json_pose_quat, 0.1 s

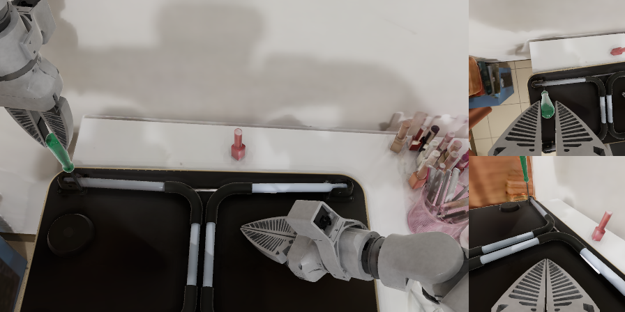R 374 22 25, 35 72 -60, 90 -44 0, 0. L 437 324 195, -3 -3 -100, -11 -99 3, 24. Camera 38 26 856, 50 3 -86, 6 -100 0
{"right": {"position": [0.374, 0.022, 0.025], "rotation": [0.236, -0.759, -0.476, -0.377], "gripper": 0.000}, "left": {"position": [0.437, 0.324, 0.195], "rotation": [0.015, 0.998, -0.055, -0.016], "gripper": 0.024}}

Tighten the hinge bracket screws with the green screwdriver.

{"right": {"position": [0.373, 0.020, 0.022], "rotation": [0.235, -0.761, -0.476, -0.374]}, "left": {"position": [0.435, 0.324, 0.193], "rotation": [0.015, 0.998, -0.054, -0.019], "gripper": 0.000}}
